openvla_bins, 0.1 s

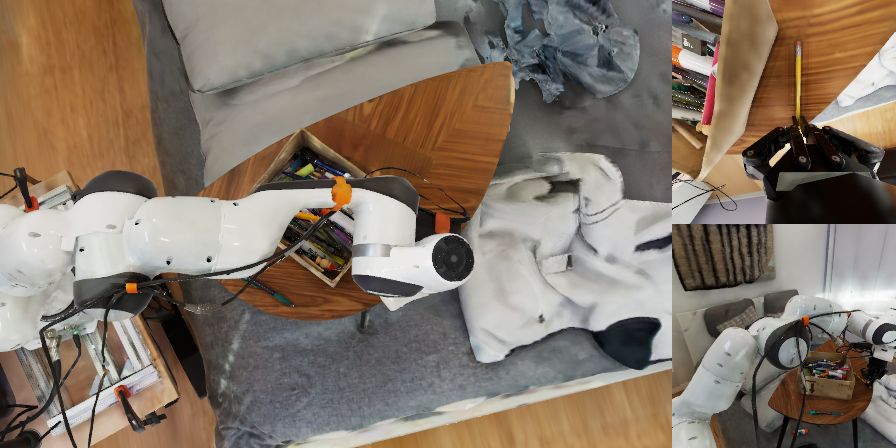R 118 105 1267, -15 16 98, 97 22 11, 5. Camera 1290, 0 -18 -98

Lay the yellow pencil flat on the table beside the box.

128 128 128 128 127 128 1
